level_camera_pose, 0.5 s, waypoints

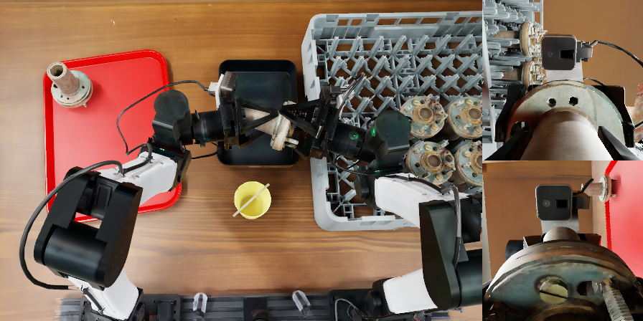R 82 700 295, -95 1 31, 1 100 -3, 93. L 55 700 301, 99 2 14, 1 -100 4, 46. Camera 909, 0 95 30, 100 0 0
R521675324405501531501600497093 L514675325599502514501400504046

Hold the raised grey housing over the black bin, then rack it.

R520674324405501531500600499052 L514676326599502515501400504068
